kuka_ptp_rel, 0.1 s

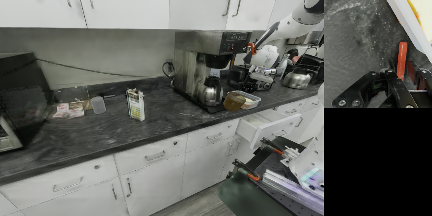R joints -38 27 -2 -113 22 137 -14, 363 485 225, -18 13 -98, -70 68 22, 27. Camera -636 45 619, 47 74 -48, 84 -54 -1

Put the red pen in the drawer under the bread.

GRIP(27.1)
